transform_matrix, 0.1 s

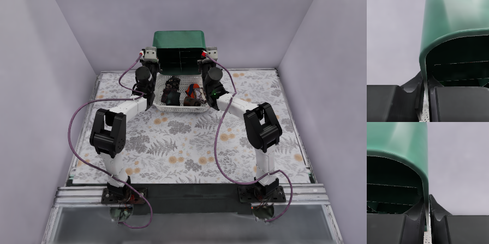R 560 -66 306, 96 7 27, 6 -100 4, 3. L 565 164 306, 97 -9 24, -8 -100 -4, 3. Camera -191 22 943, 52 1 -85, -1 -100 -2
right matrix: -0.271 0.063 0.961 0.560 0.026 -0.997 0.073 -0.066 0.962 0.045 0.268 0.306; gripper: 0.003
left matrix: -0.246 -0.085 0.965 0.565 -0.018 -0.996 -0.092 0.164 0.969 -0.040 0.244 0.306; gripper: 0.003

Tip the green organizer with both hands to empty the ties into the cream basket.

right matrix: -0.045 0.042 0.998 0.502 0.065 -0.997 0.045 -0.082 0.997 0.067 0.042 0.354; gripper: 0.000
left matrix: -0.035 -0.070 0.997 0.511 -0.049 -0.996 -0.072 0.157 0.998 -0.051 0.031 0.349; gripper: 0.000
